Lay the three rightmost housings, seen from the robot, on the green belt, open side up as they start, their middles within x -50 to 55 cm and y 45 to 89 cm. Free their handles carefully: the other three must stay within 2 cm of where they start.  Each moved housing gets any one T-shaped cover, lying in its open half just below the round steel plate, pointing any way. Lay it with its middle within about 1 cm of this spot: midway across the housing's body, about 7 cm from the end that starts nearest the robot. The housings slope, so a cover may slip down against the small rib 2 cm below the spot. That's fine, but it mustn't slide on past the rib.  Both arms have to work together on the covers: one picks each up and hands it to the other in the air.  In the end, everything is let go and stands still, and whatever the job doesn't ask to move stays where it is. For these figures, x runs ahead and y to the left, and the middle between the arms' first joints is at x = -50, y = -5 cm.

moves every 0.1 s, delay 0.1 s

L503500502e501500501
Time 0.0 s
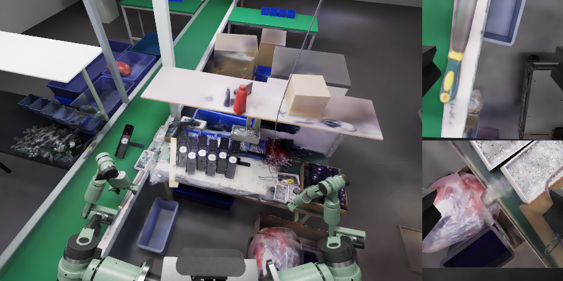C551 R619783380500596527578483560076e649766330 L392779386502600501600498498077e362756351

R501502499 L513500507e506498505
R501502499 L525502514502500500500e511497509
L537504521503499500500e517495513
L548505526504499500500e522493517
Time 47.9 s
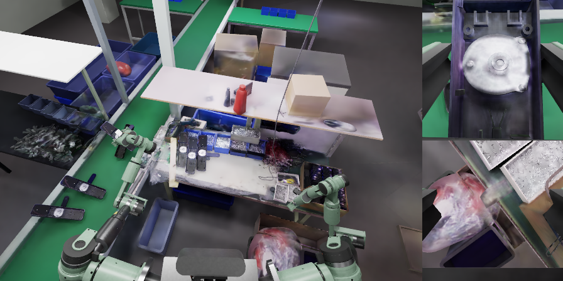C551 R619783380500596527578483560076e649766330 L359764477439555556555478581061e397754363

L419555453489485504490e489517486
L435548456490489504490e490514487
L451539462492492503490e492512489
L466528471494494502490e495508492
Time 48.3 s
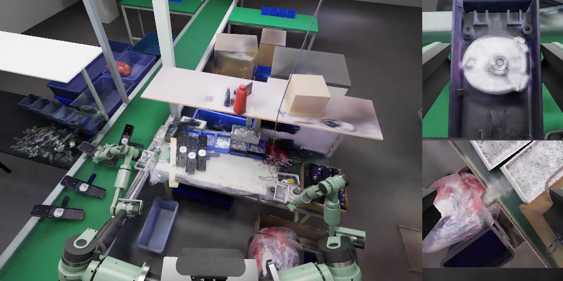C551 R619783380500596527578483560076e649766330 L322789457425558531535496594061e391761357

L481516483496496501490e497503497
L493505494e499501499
hold
hold
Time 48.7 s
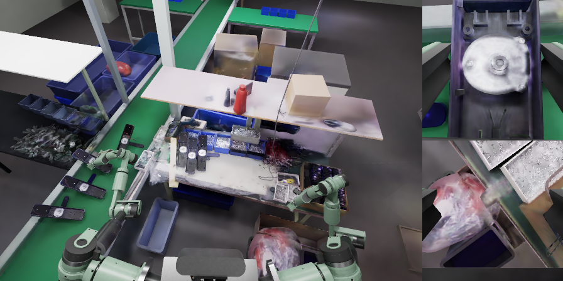C551 R619783380500596527578483560076e649766330 L315795451423559524531501595061e390763356

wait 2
L500501500
L500502500
L500502501
L500502501
L500503500
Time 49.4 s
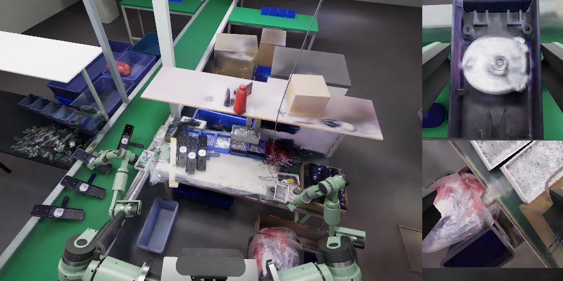C551 R619783380500596527578483560076e649766330 L315796451423559524531501595061e390763356

L500503500
L500502500
L500502500
L500503500
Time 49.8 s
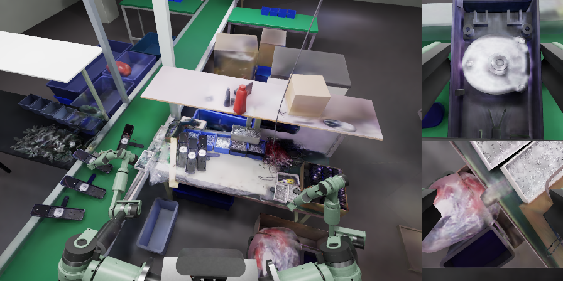C551 R619783380500596527578483560076e649766330 L315797451423558524531501595061e390763356

L501503500
L500502500
L500502500
L500503499
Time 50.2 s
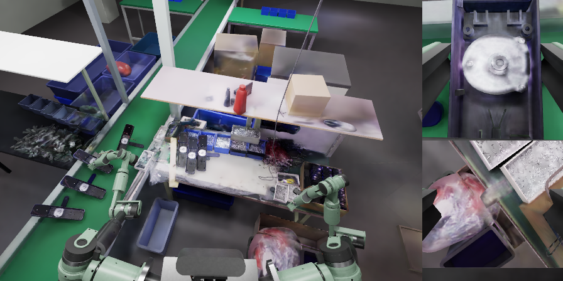C551 R619783380500596527578483560076e649766330 L315798451423558524531501595061e390763355

L500503499
L500503500
L501503500
L501504500
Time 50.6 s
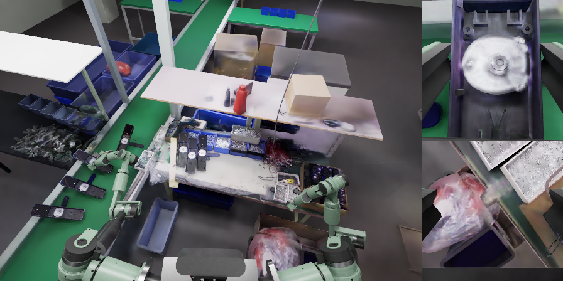C551 R619783380500596527578483560076e649766330 L315798451422558525531501595061e390763355

L500504500
L500504500
L501504500
L501504499
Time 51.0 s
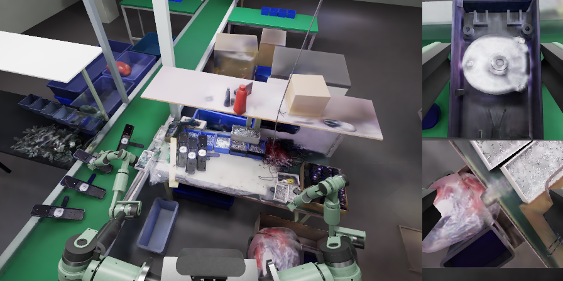C551 R619783380500596527578483560076e649766330 L315798452422557525531501595061e390763355

L500500500
L500500500
L501502499
L500502499
L500502500500500500515
L501502500500500500515
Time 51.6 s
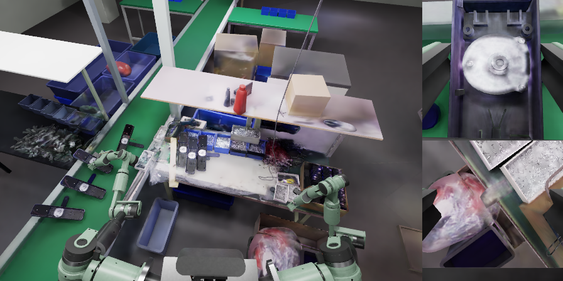C551 R619783380500596527578483560076e649766330 L315798452422557525531501595061e390763355

L501502500500500500514
L500501500500500500507
hold
hold
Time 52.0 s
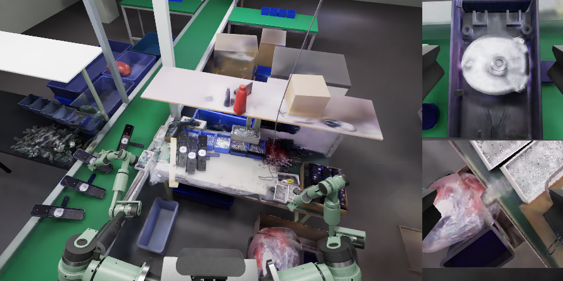C551 R619783380500596527578483560076e649766330 L315798452422557525531500595074e390763355

hold
L502496499
L504491498
L508483498
L511477497
L511465497500500500487
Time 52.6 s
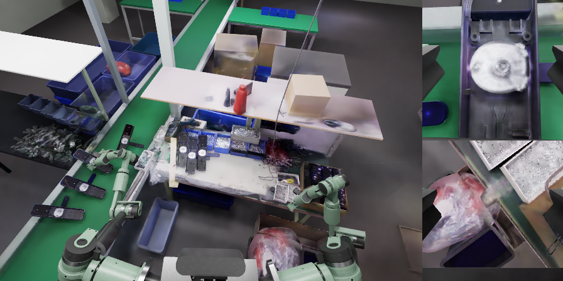C551 R619783380500596527578483560076e649766330 L316793451422557525531501595074e391763356

L511455497500500500487
L506454500501500500489
L502458501
L500477500
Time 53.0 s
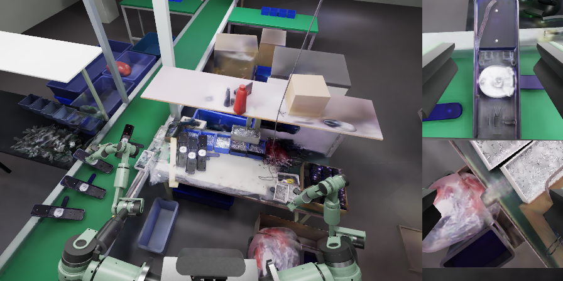C551 R619783380500596527578483560076e649766330 L320776450422557525531501595058e394760359

L500493501
hold
hold
hold
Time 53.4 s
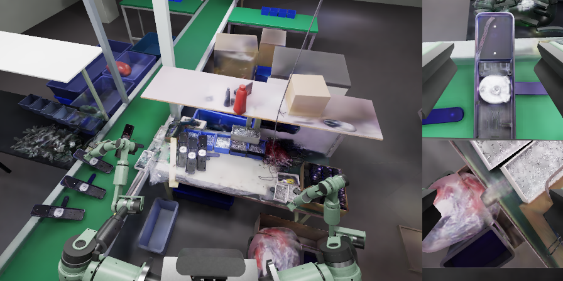C551 R619783380500596527578483560076e649766330 L320771450422557526531500595058e394758360

hold
R500497510502503502500e498500502
R503488535507512507500e494500506
R511477564513522512500e489499510
R524469583517529516500e485498513
R541467588518533517500e482498514
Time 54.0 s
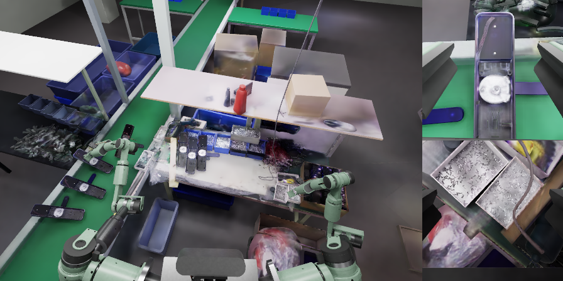C551 R624776399496591540591487538076e647765333 L320771450422557526531500595058e394758360

R555472580516534515500e482497514
R559480565513530512500e484497513
R552488545510524509500e487497510
R534495525506515506500e492499506
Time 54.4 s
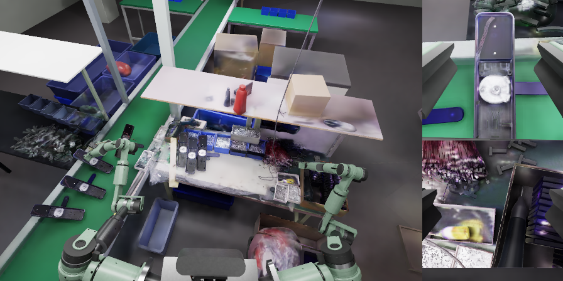C551 R647766429503580561600503492076e640764338 L320771450422557526531500595058e394758360

R513499509502505502500e497499503
R502500501
hold
hold
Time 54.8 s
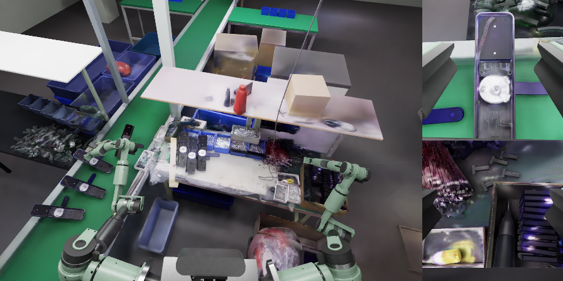C551 R652765434506577563598506483076e639764340 L320771450422557526531500595058e394758360

hold
R500500500500500500483
R500500500500500500483
R500500500500500500487
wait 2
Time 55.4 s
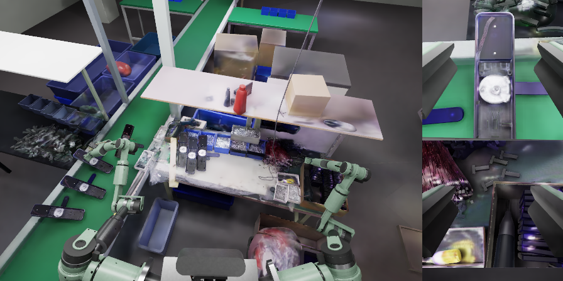C551 R652765434506578563598506483056e639764340 L320771450422557526531500595058e394758360

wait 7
R499501502e500499502
R493502508499498500500e501496504
R485504516498496501500e501493508
R478507523497494501500e501490512
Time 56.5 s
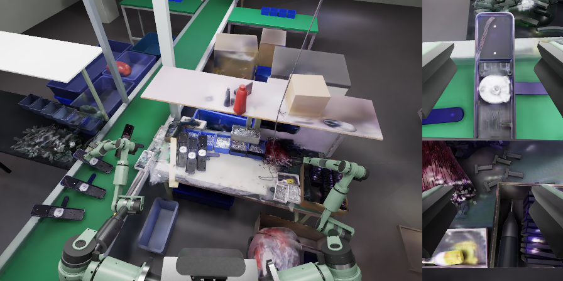C551 R650766436504578562599507485057e638763341 L320771450422557526531500595058e394758360

R475510528496494501500e502487514
R472514531495494501500e503484516
R472518531494494501500e503482517
R476521530493495500500e504480518
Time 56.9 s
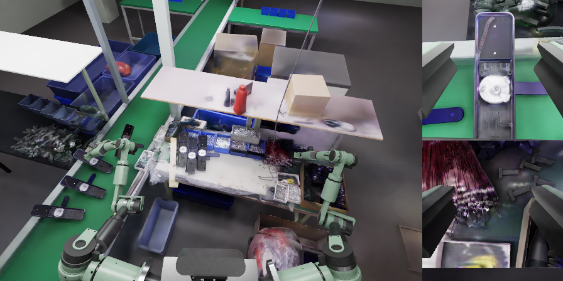C551 R639772448497582557599508493057e640757347 L320771450422557526531500595058e394758360

R482524528493496500500e505478518
R490527526492499500500e506477517
R499529522492502500500e506476517
R509529519492504499500e507475516
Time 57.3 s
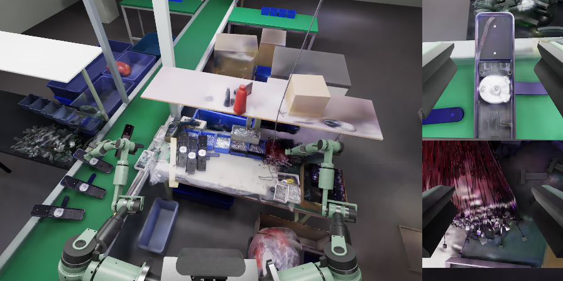C551 R633783459495588546600508496057e642748354 L320771450422557526531500595058e394758360

R520529515492506498500e507475515
R530526512493508498500e507475513
R537523509494510498500e508477511
R542518506495511498500e508478509
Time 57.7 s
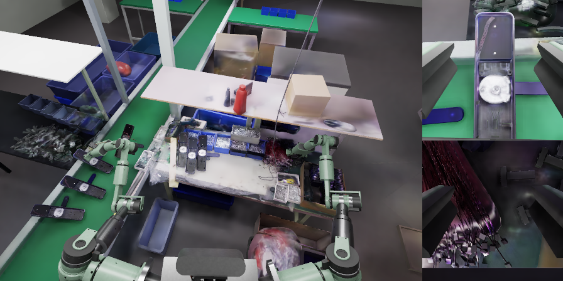C551 R642796465501593536599505485057e645738360 L320771450422557526531500595058e394758360

R544514502496511498500e507480507
R542511500498511499500e507484505
R536507499499509499500e506487504
R528505499499507499500e503489504
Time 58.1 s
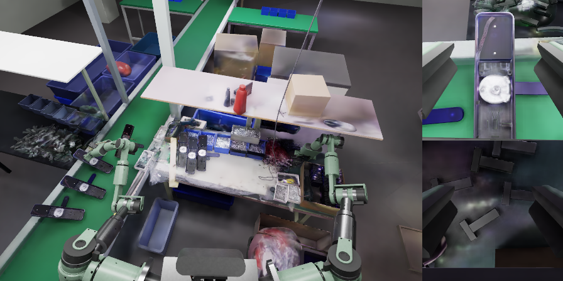C551 R660802465508595531595502470057e647731363 L320771450422557526531500595058e394758360

R516502500499504499500e501492503
R506500500e500496502
hold
hold
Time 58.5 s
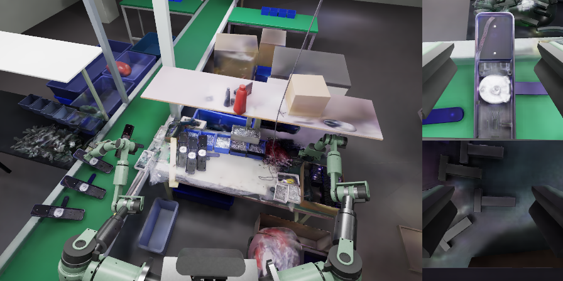C551 R666803465511595529594500465057e648728364 L320771450422557526531500595058e394758360

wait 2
R501506501e498501500
R502517501500502500500e494503502
R503519501500503500500e493503502
R500510501e496501502
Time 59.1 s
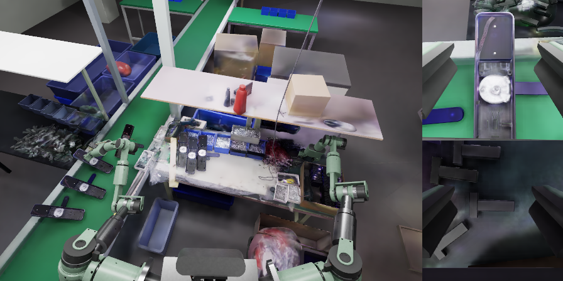C551 R667806465511595529593500464057e647728364 L320771450422557526531500595058e394758360

R500502500
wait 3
R499501500
R499502500
R500502500
R500502501500501500500
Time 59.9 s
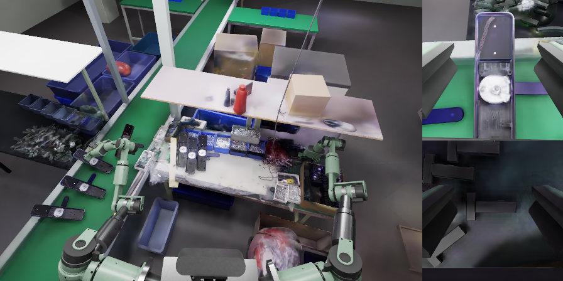C551 R667808466511595529593500463057e646729364 L320771450422557526531500595058e394758360

R499503501
R498503500
hold
R500502500
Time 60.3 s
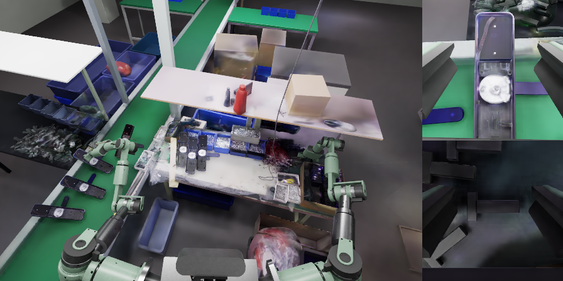C551 R666810466511595529592500462057e646729364 L320771450422557526531500595058e394758360

R500502500
R500502500
R500503500
R500503500
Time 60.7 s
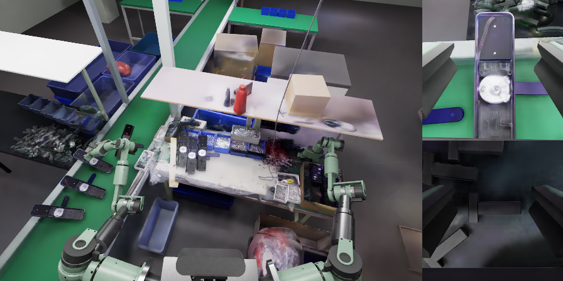C551 R666810466511595529592501462057e646729365 L320771450422557526531500595058e394758360

R500503500
R500502500
R500502500e494502501
R500503500e493502501
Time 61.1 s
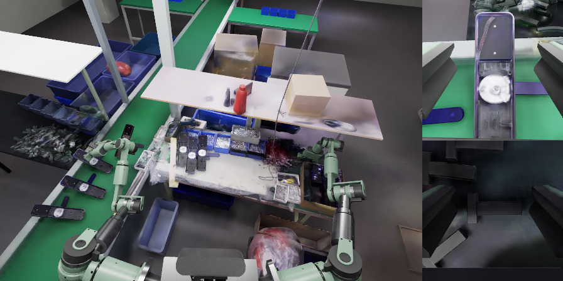C551 R666811466512595529592500462057e645729365 L320771450422557526531500595058e394758360

R499504499
R500503500
R500500500
R500500500
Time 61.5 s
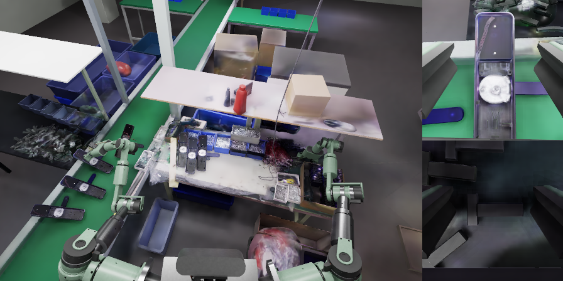C551 R666811466511595529592501461059e644730365 L320771450422557526531500595058e394758360

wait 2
R500499500
R500497500
R500498500500500500472
R500500500500500500472
R499498501500500500480
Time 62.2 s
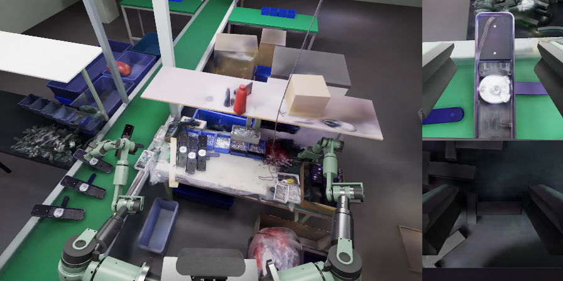C551 R667810466512595529592500462047e644730365 L320771450422557526531500595058e394758360

R501503497500500500490
R500500498500500500490
R500501498499500500490
R500494500
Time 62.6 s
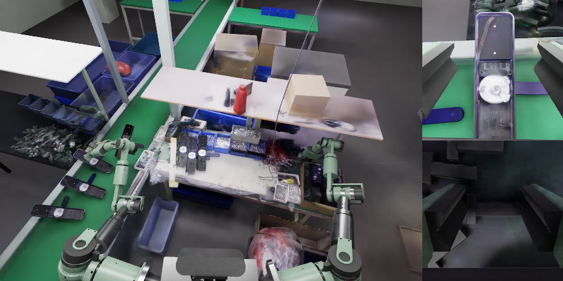C551 R666810466512595529592500462042e644730364 L320771450422557526531500595058e394758360

R500487500
R499473497501500500490
R498461496503499499490
R498455486509497497490
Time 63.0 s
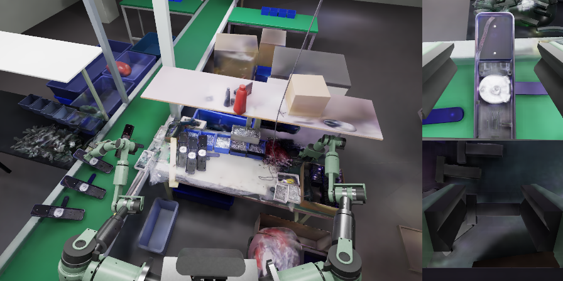C551 R665802465512595530593500462042e648731362 L320771450422557526531500595058e394758360

R497452478514496496490
R498458467516496495490e541534448
R496460463516496494490e538528447
R495462461516496494490
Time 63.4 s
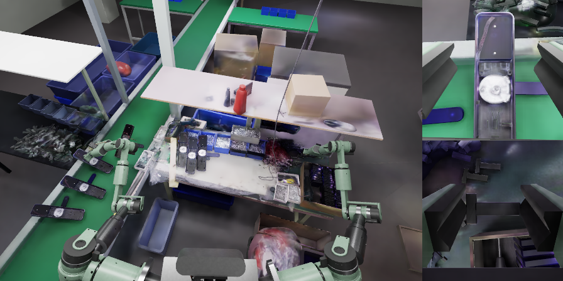C551 R663781456515585550594502467042e663741345 L320771450422557526531500595058e394758360

R495461462516495495490
R498479477509497497490
R501496493
hold
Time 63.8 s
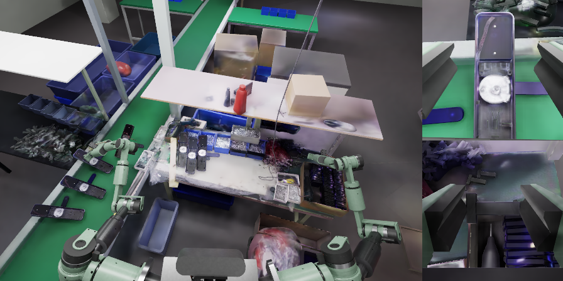C551 R662769444518574564596502471042e674746329 L320771450422557526531500595058e394758360

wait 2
R482507494498499505490e495505501
R439521478493497518490e484517502
R395530457488494530490e471531501
R379525441485492534490e464537498
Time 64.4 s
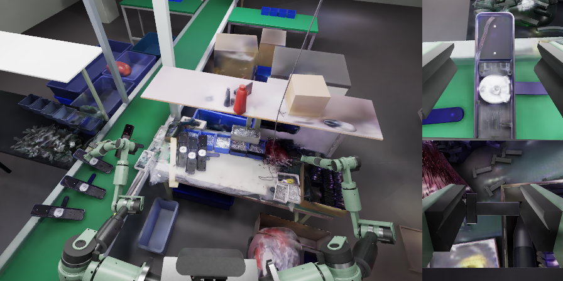C551 R644775438502580560595518474042e669750329 L320771450422557526531500595058e394758360

R394514439485493531490e466534495
R432505456490495520490e477522495
R474502482496497508490e490509497
R495500497
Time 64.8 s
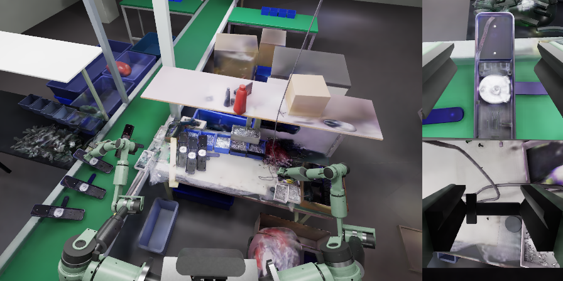C551 R607780418467583545585547476042e658761328 L320771450422557526531500595058e394758360

hold
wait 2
R485501500499500504490e494504502
R445500500495498517490e476512506
R396492497490495534490e453522511
